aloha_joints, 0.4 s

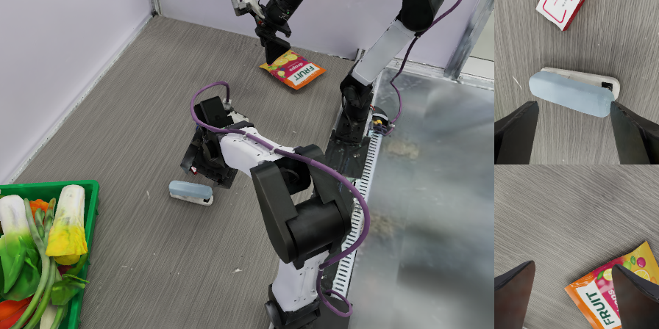R joints -11 70 60 -53 -22 -36, 267 -309 163, 47 29 -83, 52 -85 0, 69. L joints -44 91 57 -23 -1 46, 288 66 87, 39 -37 -84, -92 -8 -39, 62. Camera 4 561 868, 20 -57 -80, -94 -34 0
[-0.762, 1.587, 0.999, -0.409, -0.013, 0.806, 0.73, -0.184, 1.217, 1.040, -0.933, -0.386, -0.633, 0.80]

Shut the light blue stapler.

[-0.689, 1.772, 1.266, -0.824, 0.235, 0.751, 0.58, -0.184, 1.217, 1.040, -0.933, -0.386, -0.633, 0.81]
